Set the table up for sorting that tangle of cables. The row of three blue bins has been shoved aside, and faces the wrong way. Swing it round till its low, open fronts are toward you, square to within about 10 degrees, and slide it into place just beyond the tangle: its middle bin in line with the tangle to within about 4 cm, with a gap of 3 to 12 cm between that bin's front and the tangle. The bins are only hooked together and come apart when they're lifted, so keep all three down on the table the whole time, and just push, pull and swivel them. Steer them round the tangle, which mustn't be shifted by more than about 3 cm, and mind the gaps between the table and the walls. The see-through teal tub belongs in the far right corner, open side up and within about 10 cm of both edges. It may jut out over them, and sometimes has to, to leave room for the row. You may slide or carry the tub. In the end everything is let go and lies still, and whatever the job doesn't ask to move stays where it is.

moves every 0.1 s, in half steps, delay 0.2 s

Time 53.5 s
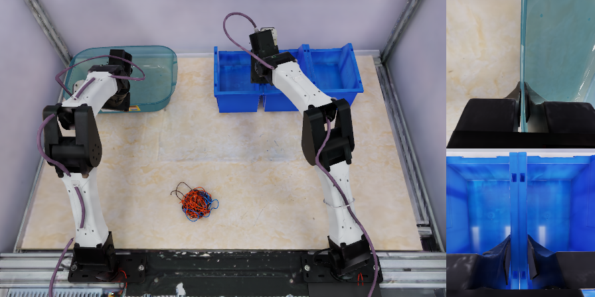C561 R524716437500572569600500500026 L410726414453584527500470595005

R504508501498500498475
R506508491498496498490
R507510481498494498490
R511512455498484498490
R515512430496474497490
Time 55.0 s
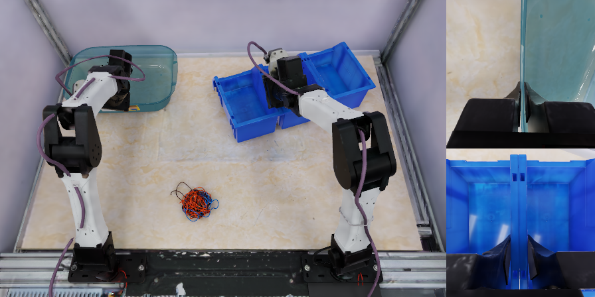C561 R531716415476567570594499533026 L410726415453584528501469595005

R508508388487438494490
R507506392487434494490
R505506391487432494490
R503506393487430494490
R501506393489428494490
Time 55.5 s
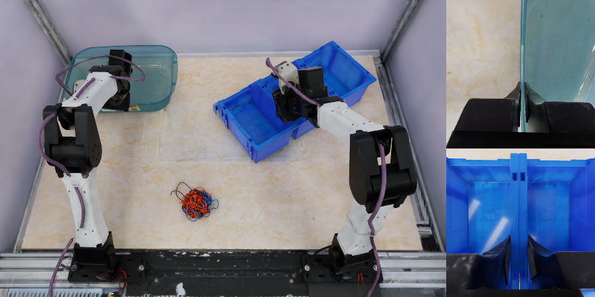C561 R537716402458568560581499559026 L410726415453584528501469595005

R499506391489426494490
R497506390489426494490
R497504388491426494490
R497504388491426494490
R495502390491426494490
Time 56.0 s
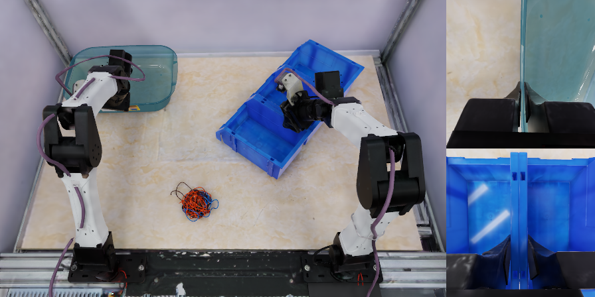C561 R540716392442569543558498581026 L410726415453584528501469595005

R495502390491428494490
R491502389491428494490
R487502393490430496490
R482500394492432497490 L502492498
R478500397492434499490 L502484498
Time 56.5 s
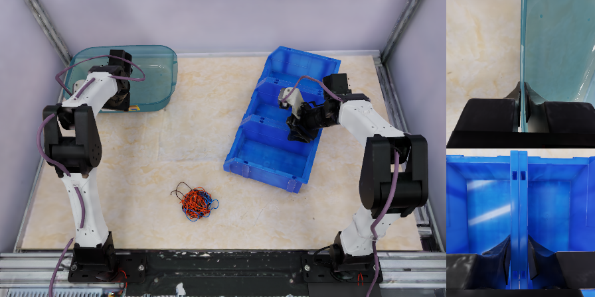C561 R541716381433570524531498595026 L410726415453584528501469595005

R475500401492438499490 L502468498
R472498407492442501490 L502456498
R471498414492448501490 L502448498
R473496425494454501490 L502446502
R476496431494460499490 L503446507
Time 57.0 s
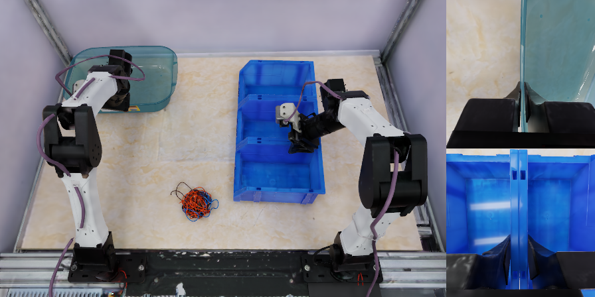C561 R539716369430571504504498600026 L410726414453584526501471596005

R477496440494464499490 L502448511507498497497
R479496442494468499490 L502446512507498497497
R482496447494470501490 L504448515509498497497
R484496449494472501490 L503450517511498496497
R484496447494472501490 L503454519513498496497
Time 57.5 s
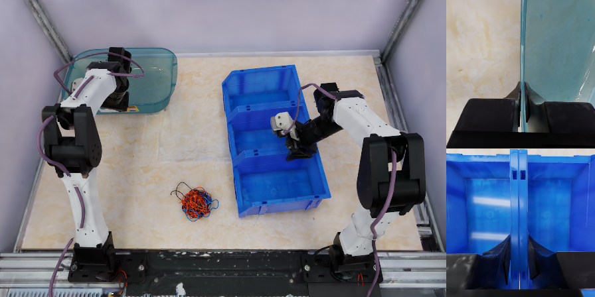C561 R536717363430571493488498599026 L409723412452585523502475597005

R485496453494476499490 L503456521513498496497
R485496457494478499490 L504456523513498496497
R488496462494482499490 L504456523513498496497
R490496464494484501490 L504458523512498498497
R490496464494484501490 L503468517511498498497
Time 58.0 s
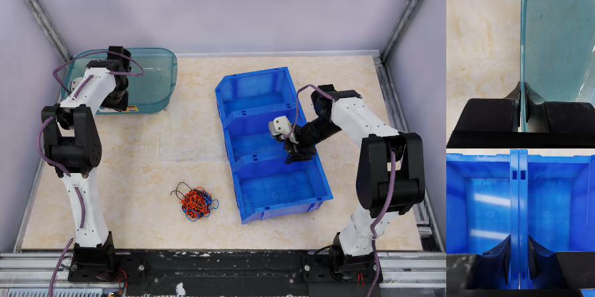C561 R536717361431571489483498598026 L410722412453585523501475597005

R490496464494484501490 L501480506506498499497
R491496468494486499490 L502488500
R493496470494490501490 L500490500
R494496475494492501490 L500488502
R497496479494496501490 L500488502
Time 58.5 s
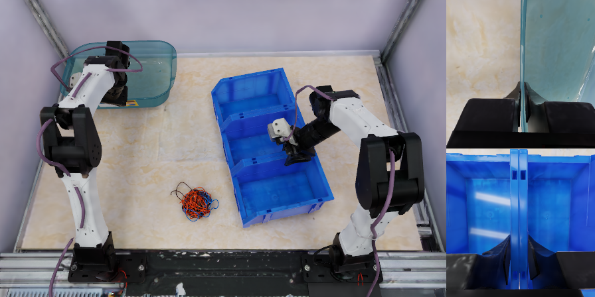C561 R535717360431571486479498598026 L410719414453585525501472596005

R497496479494496501490 L500490502
R497496481494496501490 L500490502
R497496481494496501490 L500490502
R497496483494498501490 L500492502
R498496488 L500496502
